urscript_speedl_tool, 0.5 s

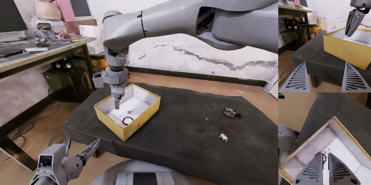R -116 414 453, -11 98 15, -10 -16 98, 17. L -241 464 281, -1 41 91, 100 2 0, 119. Base. Camera 538, 0 58 81, 100 0 0

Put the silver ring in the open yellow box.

speedl(in_tool([-0.003, -0.018, 0.103, 0.06, -0.04, 0.01]), a=5) # right
rq_move(231) # right
speedl(in_tool([0.000, 0.000, 0.000, 0.00, 0.00, 0.00]), a=5) # left
rq_move(2) # left
set_base([0.000, 0.000, 0.000])
